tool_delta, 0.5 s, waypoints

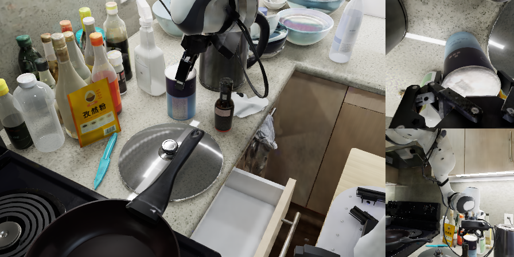R -25 556 800, -25 97 7, -26 0 -96, 88. Camera 669, 0 68 74, 100 0 0

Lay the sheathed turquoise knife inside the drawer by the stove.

R470525449501504480500
